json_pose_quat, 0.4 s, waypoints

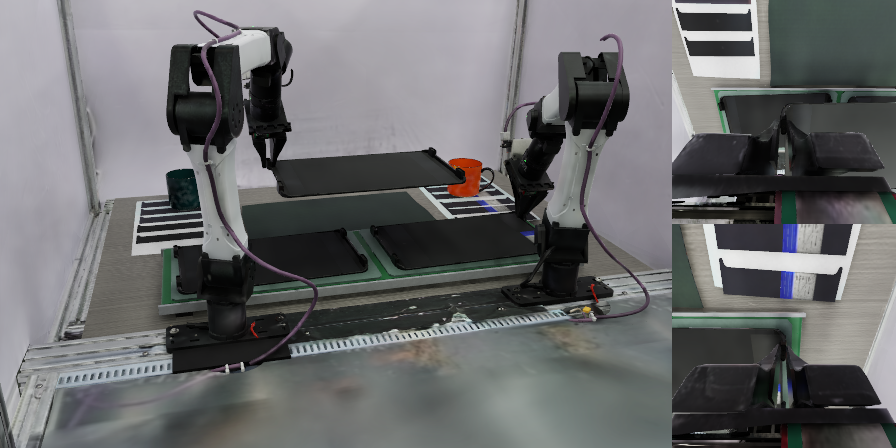R 276 -378 62, 51 2 -86, 0 -100 -2, 10. L 290 190 219, 51 -3 -86, 1 -100 3, 10. Camera -914 343 565, 90 -22 -38, -24 -97 0
{"right": {"position": [0.276, -0.378, 0.062], "rotation": [0.010, -0.964, 0.001, -0.265], "gripper": 0.010}, "left": {"position": [0.290, 0.190, 0.219], "rotation": [0.016, 0.964, 0.008, 0.267], "gripper": 0.010}}

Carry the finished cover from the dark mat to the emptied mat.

{"right": {"position": [0.277, -0.374, 0.058], "rotation": [0.018, -0.963, 0.004, -0.269], "gripper": 0.000}, "left": {"gripper": 0.000}}
